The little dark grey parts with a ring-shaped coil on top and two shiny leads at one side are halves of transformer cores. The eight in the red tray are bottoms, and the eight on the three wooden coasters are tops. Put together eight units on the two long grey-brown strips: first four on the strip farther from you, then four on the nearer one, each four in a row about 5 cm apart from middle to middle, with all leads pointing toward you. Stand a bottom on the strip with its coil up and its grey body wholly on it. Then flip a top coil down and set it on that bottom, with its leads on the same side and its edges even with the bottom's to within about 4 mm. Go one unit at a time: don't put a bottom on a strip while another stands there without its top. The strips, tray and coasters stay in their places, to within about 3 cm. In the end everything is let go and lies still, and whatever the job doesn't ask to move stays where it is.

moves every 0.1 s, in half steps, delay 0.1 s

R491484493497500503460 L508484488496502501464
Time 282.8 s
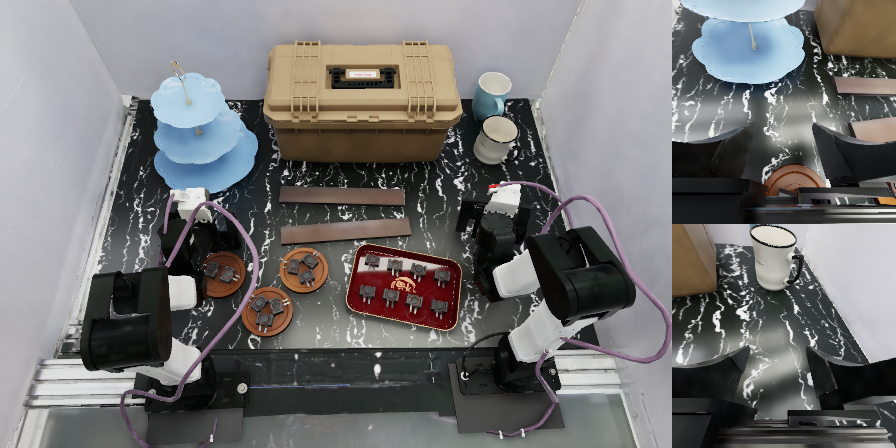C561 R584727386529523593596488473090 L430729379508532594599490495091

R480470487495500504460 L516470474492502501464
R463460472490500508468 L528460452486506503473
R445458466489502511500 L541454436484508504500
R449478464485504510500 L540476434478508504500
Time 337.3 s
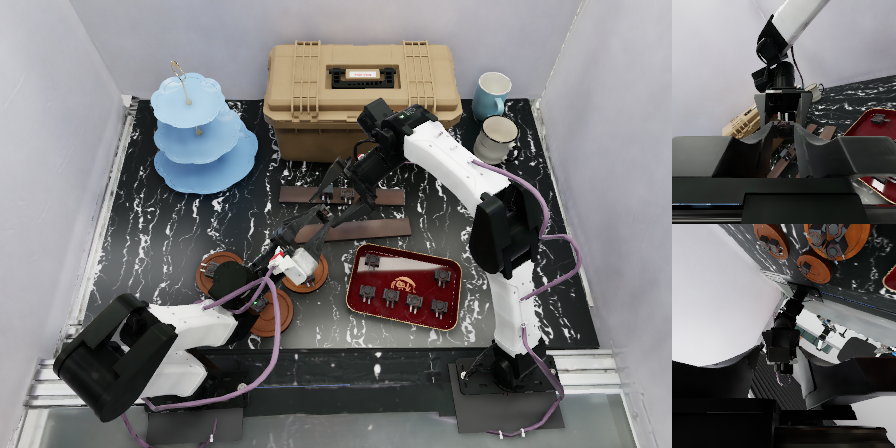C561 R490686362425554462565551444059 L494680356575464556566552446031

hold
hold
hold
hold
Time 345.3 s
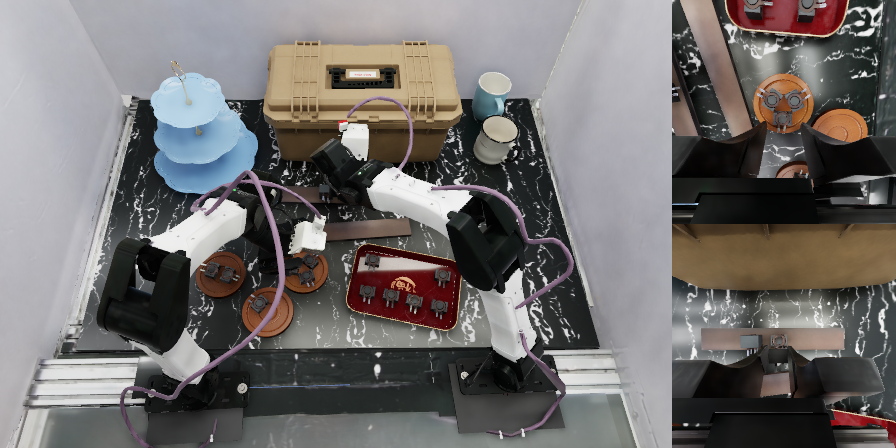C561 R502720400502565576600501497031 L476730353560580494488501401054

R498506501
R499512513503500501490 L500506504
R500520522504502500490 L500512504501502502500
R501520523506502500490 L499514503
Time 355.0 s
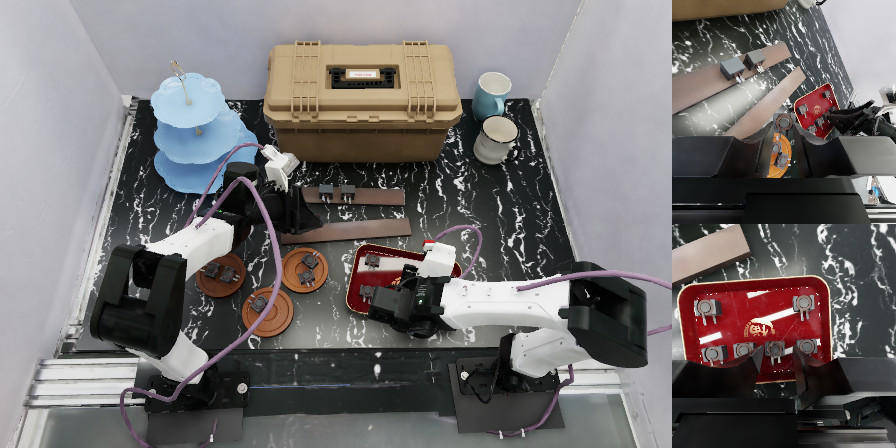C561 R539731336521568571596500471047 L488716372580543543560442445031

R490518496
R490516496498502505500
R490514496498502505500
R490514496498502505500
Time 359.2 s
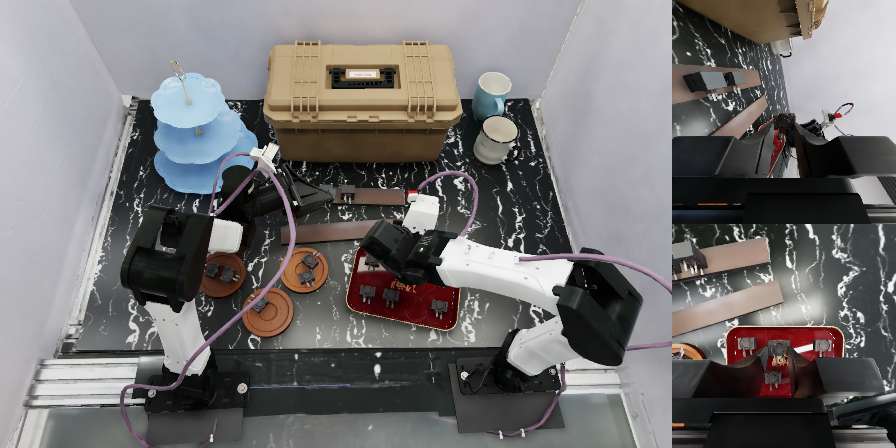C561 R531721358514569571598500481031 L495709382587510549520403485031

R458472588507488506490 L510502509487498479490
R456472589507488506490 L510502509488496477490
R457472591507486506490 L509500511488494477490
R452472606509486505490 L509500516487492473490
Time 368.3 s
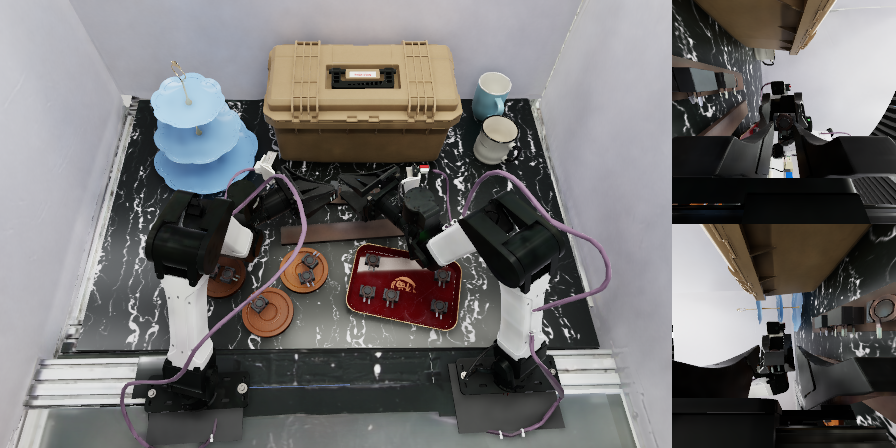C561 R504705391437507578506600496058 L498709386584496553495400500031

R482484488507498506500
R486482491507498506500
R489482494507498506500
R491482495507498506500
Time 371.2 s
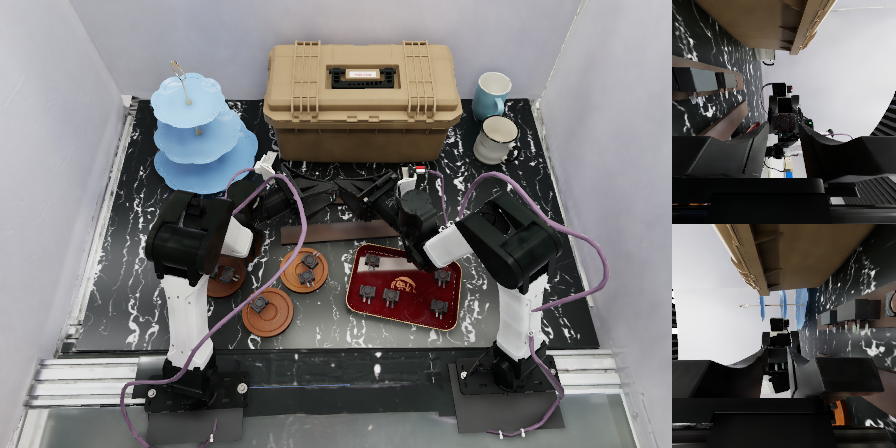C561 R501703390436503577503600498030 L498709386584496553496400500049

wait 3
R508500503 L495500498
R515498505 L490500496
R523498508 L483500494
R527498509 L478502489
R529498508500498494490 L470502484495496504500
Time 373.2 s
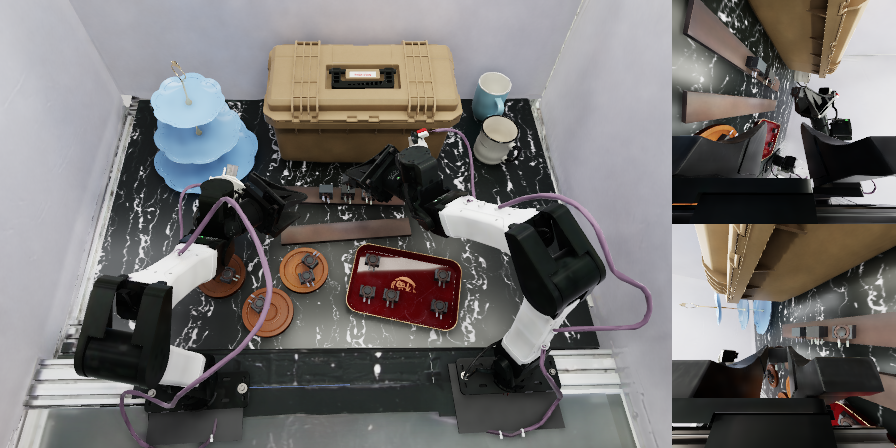C561 R508704397449542575559581495030 L478709374555542572533410528054

R529538497494498431490 L428562445458466547500
R526540496494496431490 L432550448460468546500
R528548495491498430490 L432542450463468547500
R532558498489498429490 L434538449465470546500
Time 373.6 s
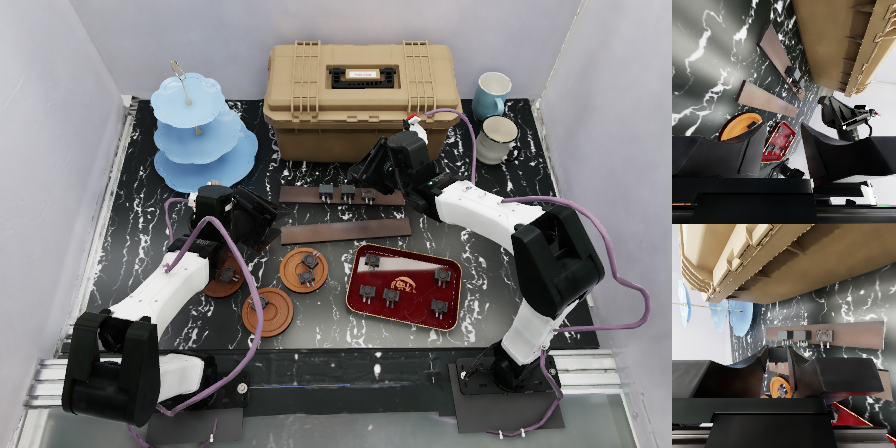C561 R508703399461553575578563496030 L468714368534562571543423547054

R535568497488498427490 L433538445465468546500
R537568496485498426490 L427538443465468546500
R537562496487498425490 L427534443466466548500
R537554496488500427490 L426532444465464546500
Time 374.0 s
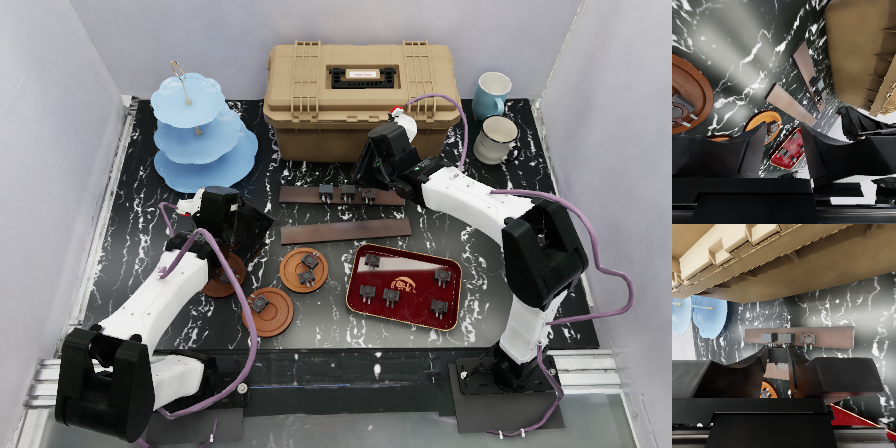C561 R509708401477564573592539495030 L460718362511576564551440562054

R536552494490500426490 L426530444467464546500
R537554490489500435490 L425530442467464546500
R536552488491500445490 L427530443468466543500
R533548487492500458490 L439530451472470537500
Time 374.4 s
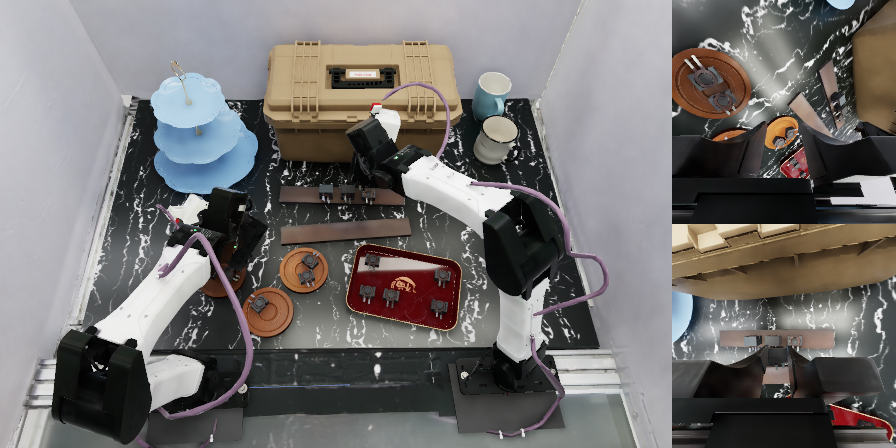C561 R510713401493569572599515495030 L453719357489583555551458575054

R530542490494500468490 L443526456475474534500
R521536494496500478490 L449522460478476530500
R515532494495500483490 L455518464481478527500
R510532494497500486490 L459516467484480524500
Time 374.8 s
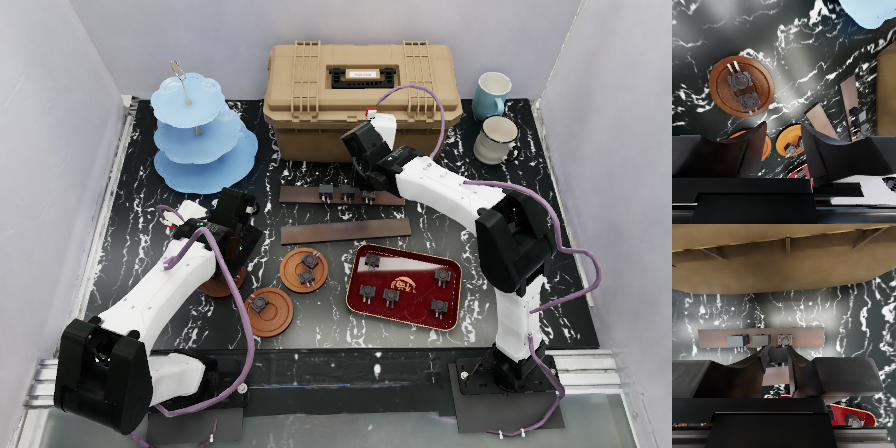C561 R513715401498570571600507495030 L447721353474585546548470582054

R510534494495500487490 L461514468484482524500
R510534494495500487490 L467512470487486520500
R510538492495500487490 L473508476490490517500
R510544492497500486490 L478508478490492513500
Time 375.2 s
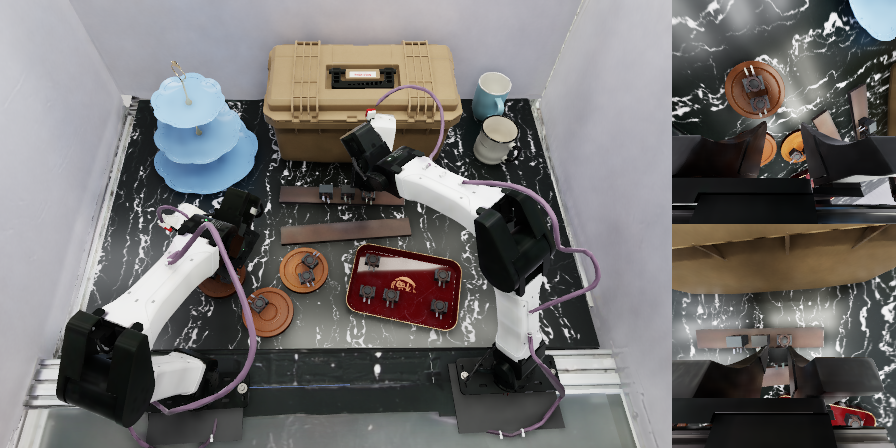C561 R513716401499571571600507495030 L445722351467585542546476585054

R510540492497500488490 L479508480492492512500
R510538492497500488490 L482508481491494510500
R510538492496498489490 L483506483493494509500
R510536492496498489490 L485506484493496509500
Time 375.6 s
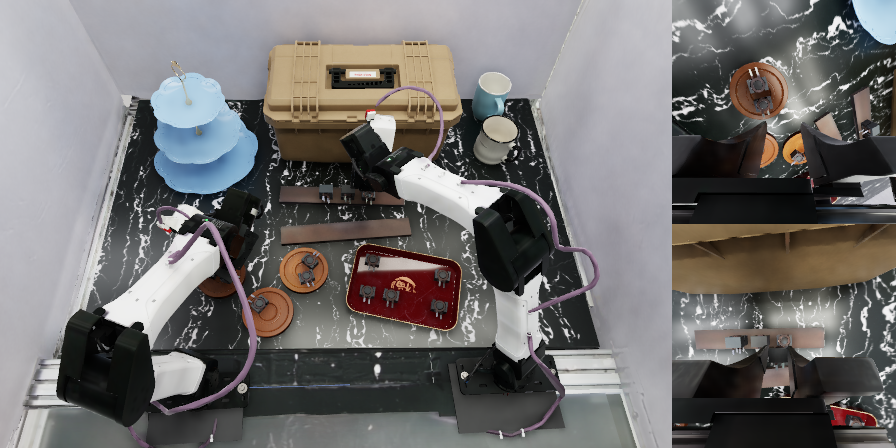C561 R513716401499570571600507495030 L444723350465585540545478587054

R510538492496498489490 L489504489496496506500
R511538491496500489490 L493502494
R511534491496500489490
R508524493496500491490
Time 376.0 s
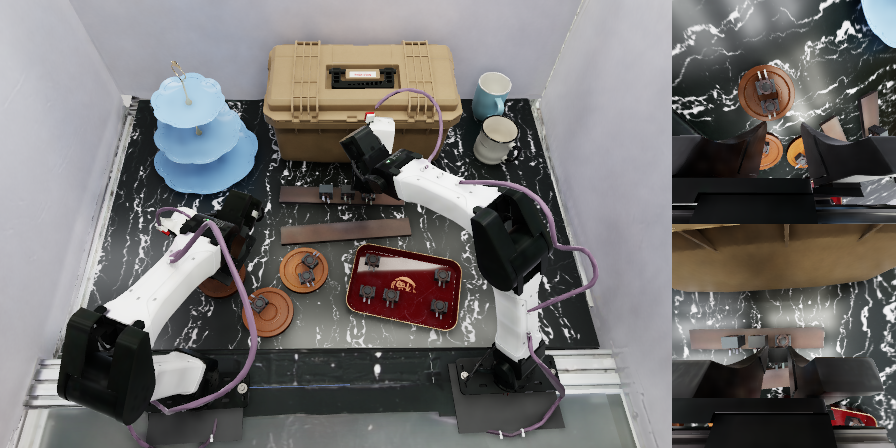C561 R514720400501572570600504495030 L442723349462584537544481588054

R503508497
hold
R502496499
hold
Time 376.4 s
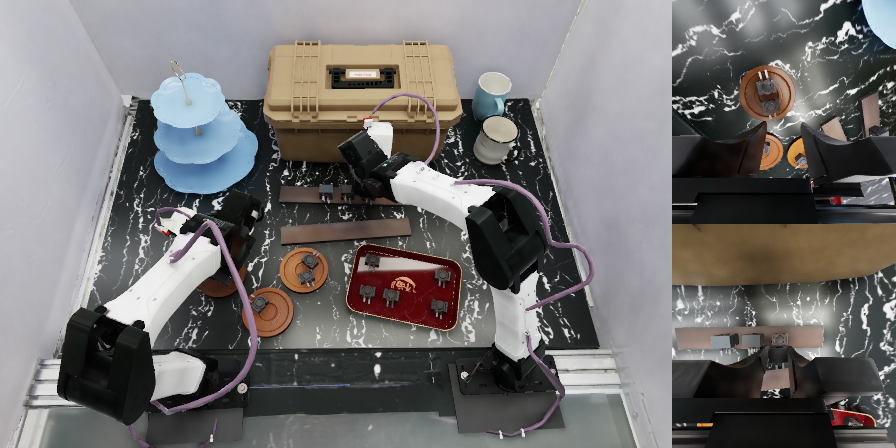C561 R514722400502572570600501495030 L442723349462584537544481588054

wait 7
R500504511503500501490 L493502494494494507500
R501510523507500501490 L485502489489488515500
R501514530509502501490 L476510484486484523500
R502518532509502501490 L471516477484484526500
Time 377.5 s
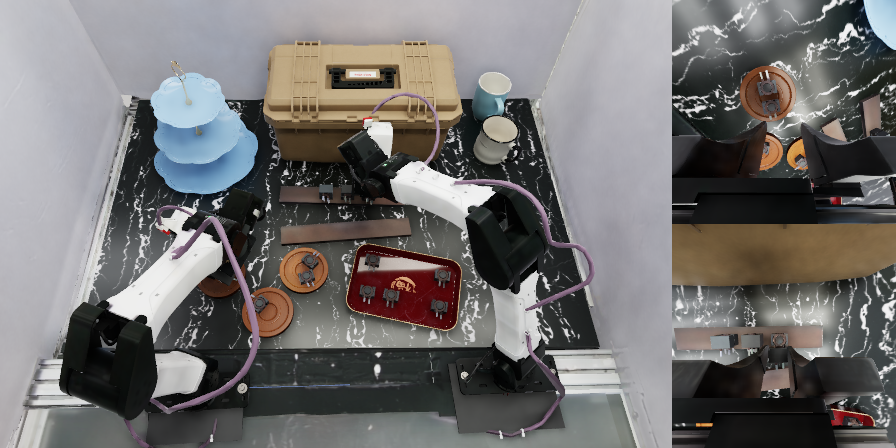C561 R513722401502571571600502496030 L442724349458584533542485590054

R507524529506502500490 L470518473486484525500
R508522525 L476516477490488519500
R508520520 L483514485494492513500
R509520518 L487514490497496508500
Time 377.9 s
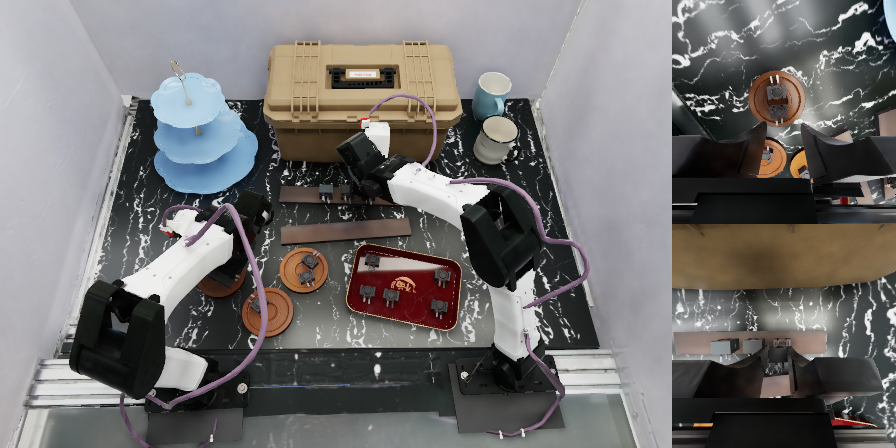C561 R513724402502570572600501496030 L439726347450582527537492592054

R510518515 L489512489497498508500
R510518513 L488518487496498506500
R510518513502504499490 L490524485494498507500
R510516513 L490522485496500506500
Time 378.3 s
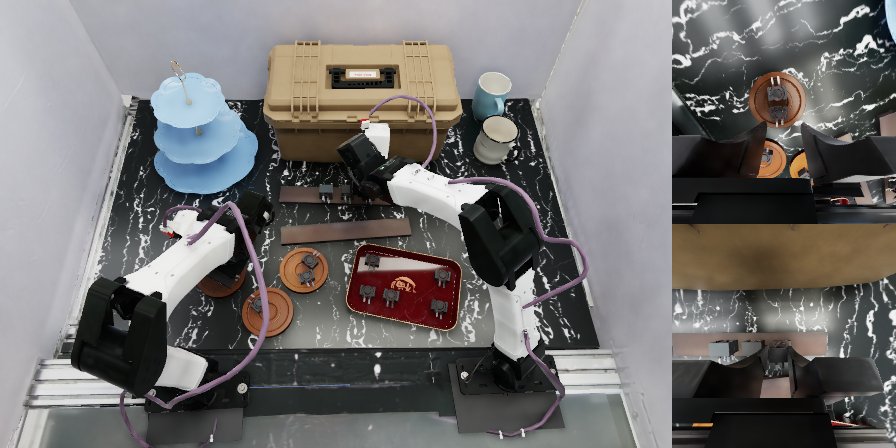C561 R513725403502569572600501496030 L439727348449582527537492593054

R509516511 L490520485494500507500
R509514511 L490514485496500506500
R509510511 L490512487496500506500
R509510511 L490512485496500506500
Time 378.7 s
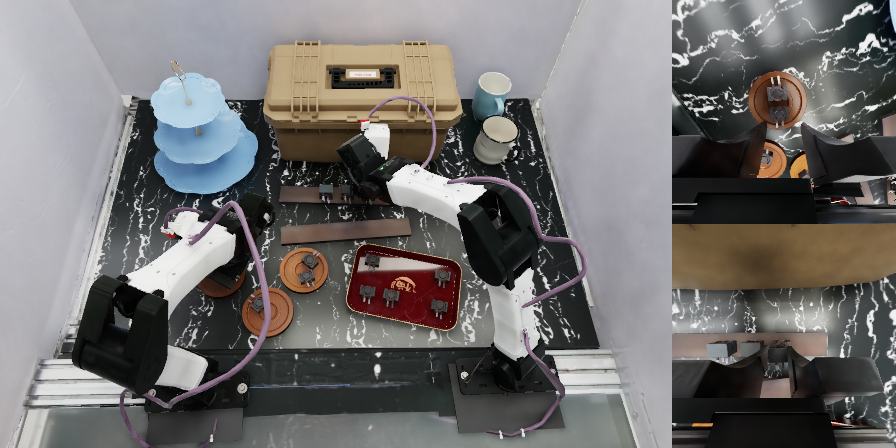C561 R513725403502570572600501496030 L439728347449582527537492593054

R509510511 L490512485496500506500
R508510510 L490510487496500506500
R507508508 L494506491
R502504506 L499502496
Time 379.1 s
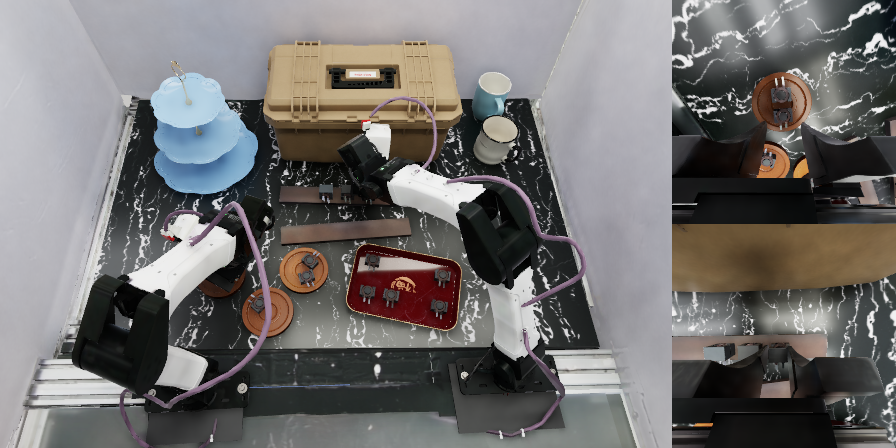C561 R514727404503569572600501495030 L438729346447581526537495593054

hold
hold
hold
hold
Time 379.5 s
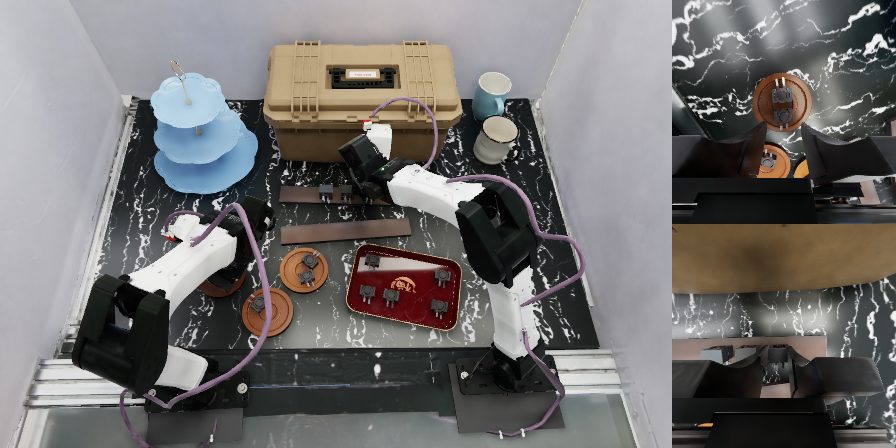C561 R514727404503569572600501494030 L438729346447581526537495593054

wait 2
R500498500500500500518
R500498500500500500518
R500498500500500500515
hold
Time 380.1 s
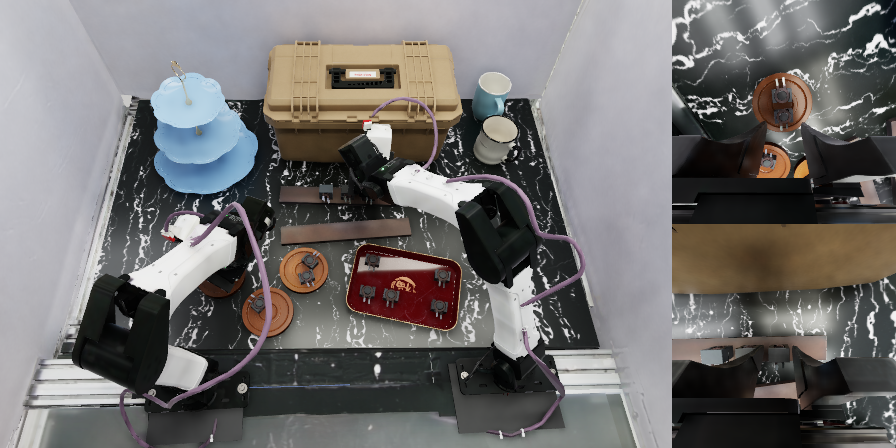C561 R514727404503569572600501494047 L438729346447581526537495593054

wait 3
R500480500503500501500 L500508500498496501500
R501464502505498502500 L500518500496494500500
R501450502 L501524502496492500500
R501436502505498502500 L501526504496492501500
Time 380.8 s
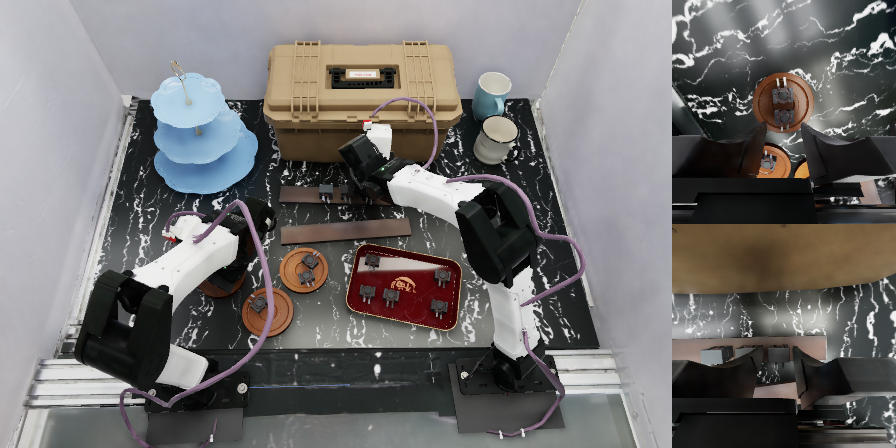C561 R514727404503569572600500495047 L438732345445581523535498593054

R499428503506498504500 L501522504498492501500
R497420503506498504500 L501520504500492500500
R506424489506500504500 L501516504500494500500
R514432475505500502500 L503512503
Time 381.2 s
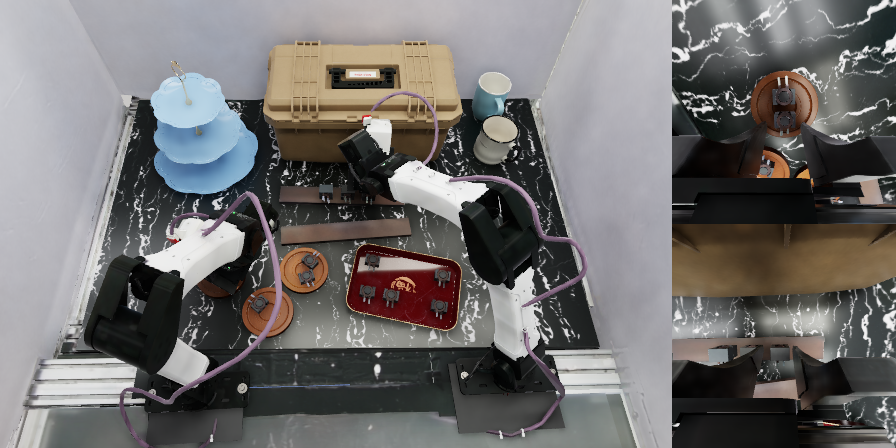C561 R514722405503568573600501495047 L438735346444581520532499595054

R528446446503502503500 L503508503
R540460423503506503500 L501504502
R539476426501506502500
R531482423501506504500
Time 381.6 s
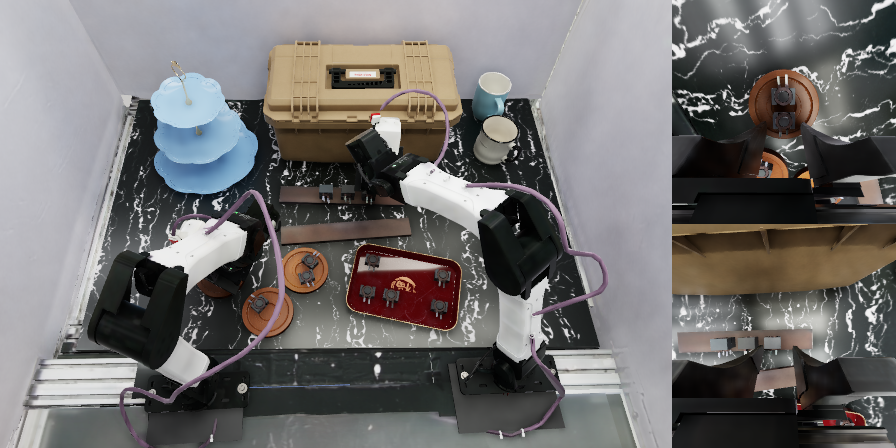C561 R520717398505568574600500493047 L438736346444581519531499595054

R527486422504506505500
R534494409502506506500
R521486435505506507500
R519480441508506510500
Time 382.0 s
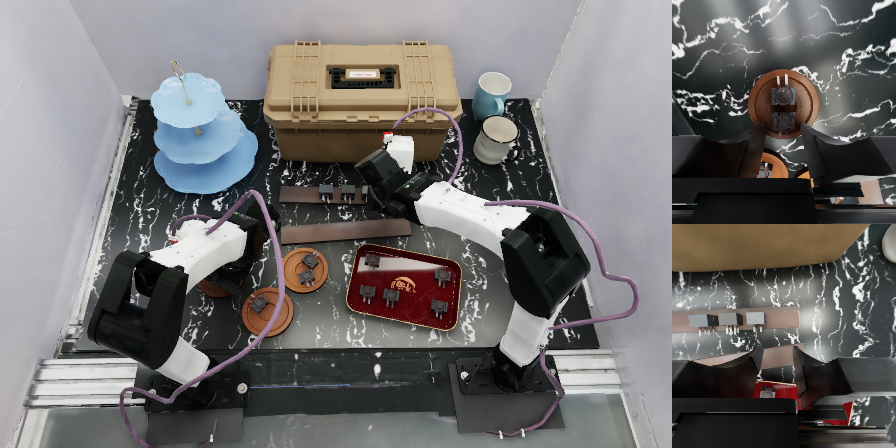C561 R526718386507568573600499492047 L438736346444581519531499595054

R522484437507506508500
R535498415502506506500
R523492435503506507500
R526492436503508507500
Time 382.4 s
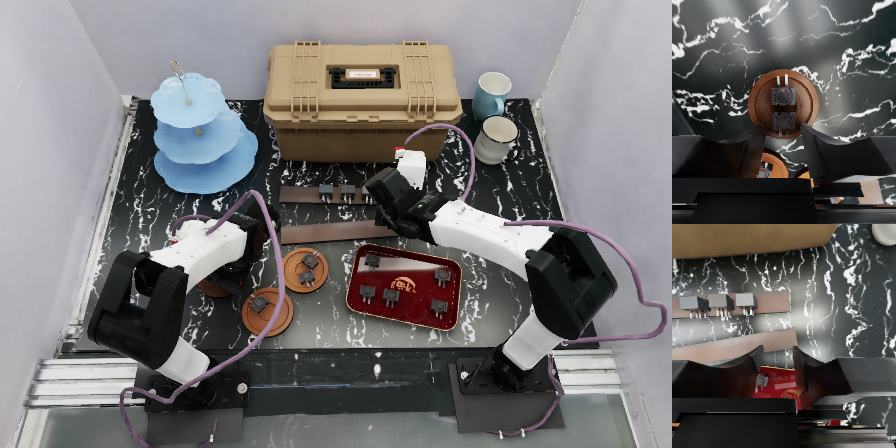C561 R529716377506567574600501491047 L438736346444581519531499595054

R532500429502508506500
R543512409501508502500
R534506428501506502500
R534502430501508502500
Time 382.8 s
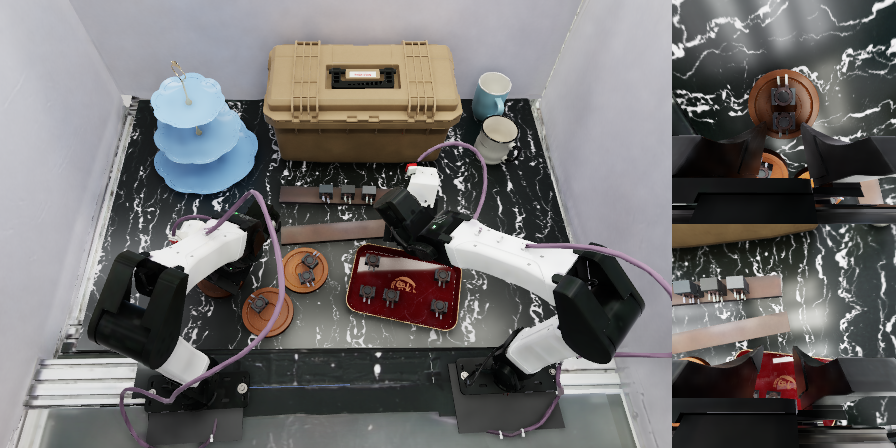C561 R534717367506566575599503489047 L438736346444581519531499595054

R538508429501508502500
R550518409497508499500
R542514427497508499500
R543512429497510499500
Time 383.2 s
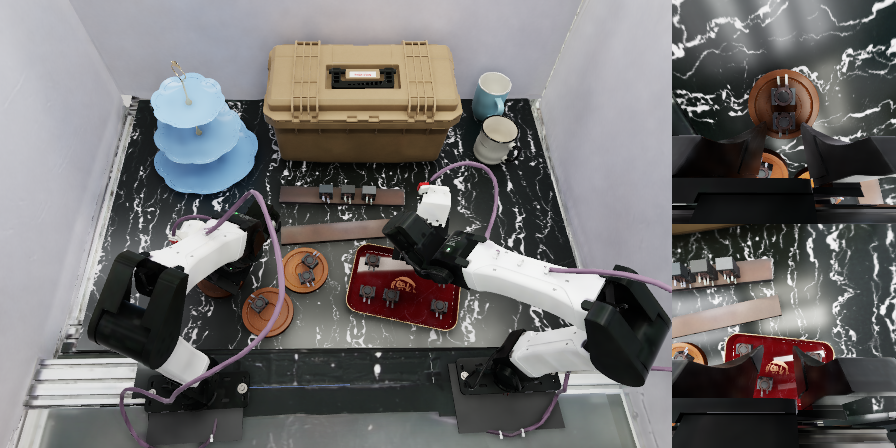C561 R538717357506565576599504488047 L438736346444581519531499595054

R546518426497510499500
R556526409497510497500
R548518427497510497500
R549516435499512496500
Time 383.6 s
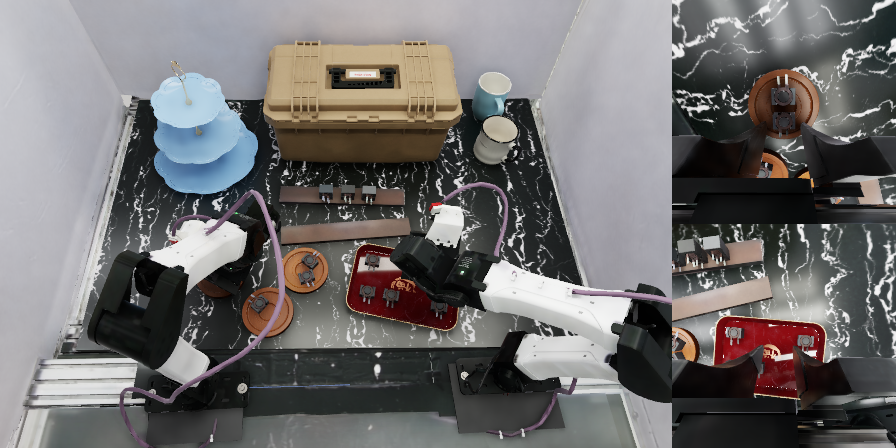C561 R542718347506565576599506487047 L438736346444581519531499595054

R551522439498512494500
R553526433497510493500
R547520446498510494500
R544520459500512494500
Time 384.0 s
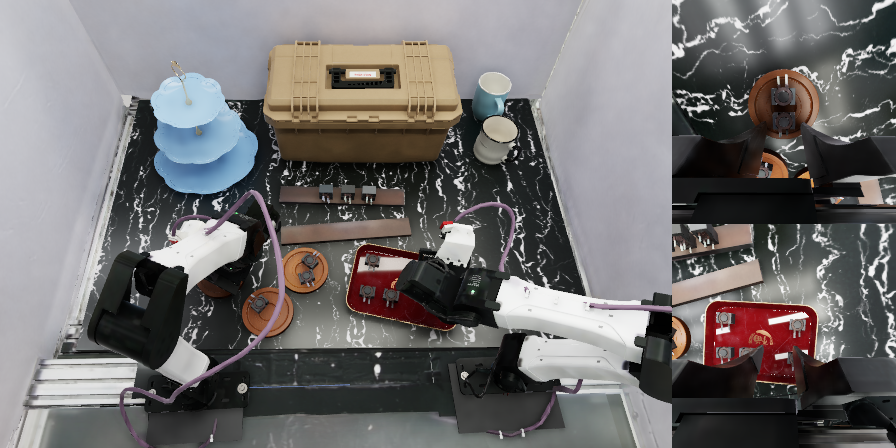C561 R545719339507566575599507485047 L438736346444581519531499595054

R542526466500512494500
R541528468499510492500
R537522474500508494500
R530520484501506493500
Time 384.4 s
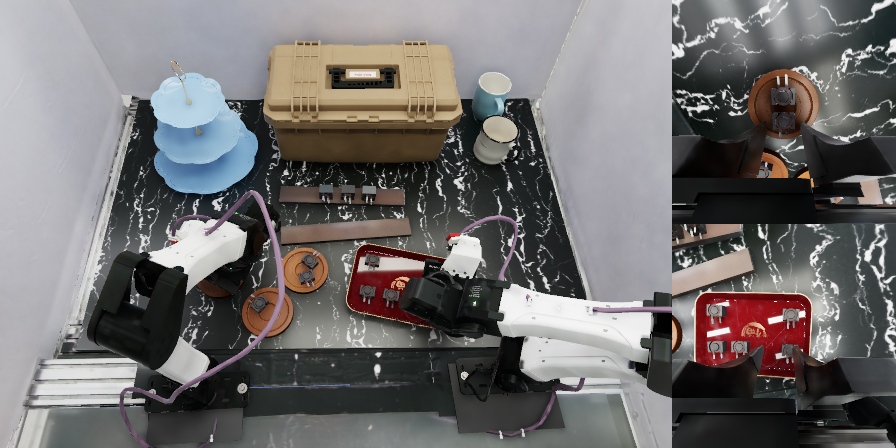C561 R547722335509566575598507482047 L438736346444581519531499595054

R526522490501504493500
R523526493501504493500
R521520494501504493500
R516520496502502495500
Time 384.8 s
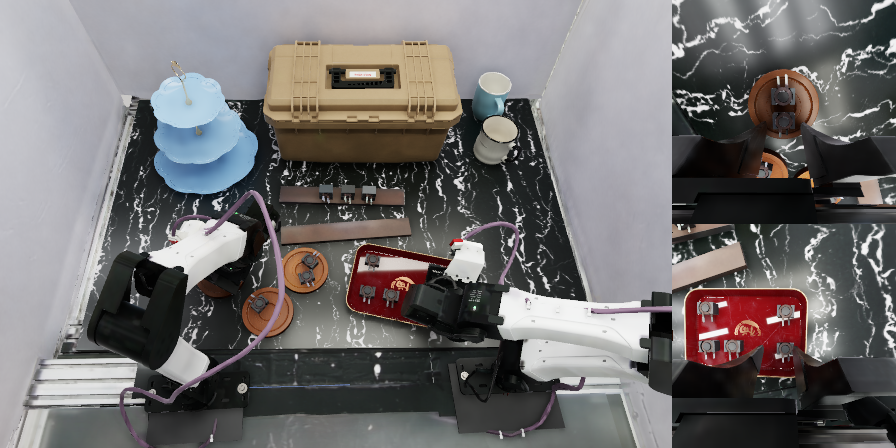C561 R549724334511566574598506481047 L438736346444581519531499595054

R514520497
R514520497
R514514497
R510508498
